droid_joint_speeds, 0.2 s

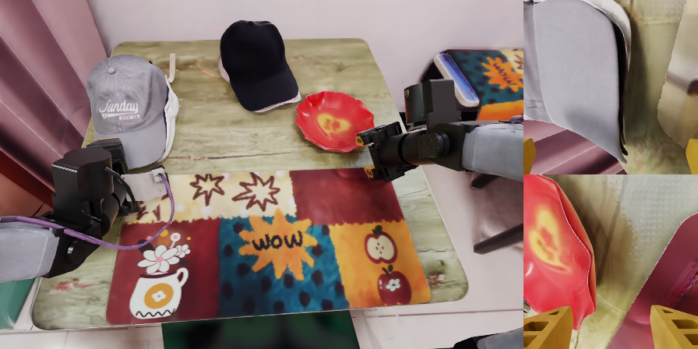R joints 4 99 56 -14 -10 75, 404 -256 56, 51 20 -83, -78 -30 -55, 47. L joints -16 93 29 29 -20 78, 382 259 58, 84 12 -54, -54 -5 -84, 93. Camera 57 2 556, 52 -5 -85, -5 -100 2

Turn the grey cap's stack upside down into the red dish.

[0.02, 0.05, 0.04, 0.05, 0.02, 0.03, 0.50, 0.01, 0.05, 0.05, -0.02, 0.04, 0.02, 0.00]
